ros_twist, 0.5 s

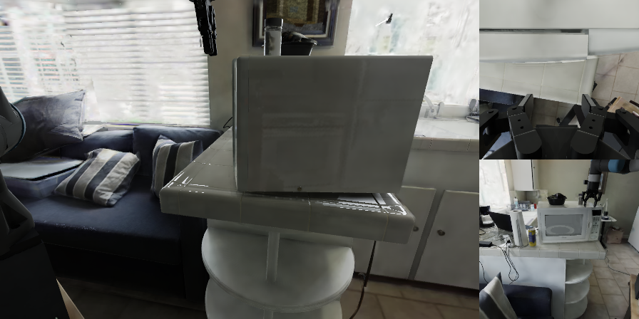R 477 -93 333, 7 -10 -99, -81 -58 0, 62. Camera 13 -541 277, 75 57 -34, 61 -79 1

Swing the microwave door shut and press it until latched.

twist: {linear: {x: -0.008, y: 0.012, z: 0.025}, angular: {x: 0.00, y: 0.00, z: 0.00}}
gripper: {position: 0.085}
